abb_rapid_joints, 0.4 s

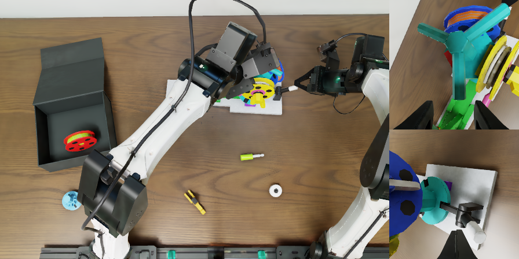R joints -12 120 86 -41 -44 -6, 458 -231 108, 34 63 -70, 14 -77 -62, 0. L joints -36 113 103 -41 1 36, 432 -61 223, 51 -38 -77, -84 -40 -36, 32. Camera 42 40 915, 33 2 -94, 0 -100 -2
T_ROB_R: MoveAbsJ [-11.9,119.5,86.2,-40.6,-43.9,-6.0], vmax, fine, tool0;
T_ROB_R: g_MoveTo 0.0;
T_ROB_L: MoveAbsJ [-36.3,112.8,103.3,-40.7,1.3,36.1], vmax, fine, tool0;
T_ROB_L: g_MoveTo 32.4;

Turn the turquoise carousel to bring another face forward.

T_ROB_L: MoveAbsJ [-35.9,113.5,103.1,-39.5,3.0,36.3], vmax, fine, tool0;
T_ROB_L: g_MoveTo 32.2;
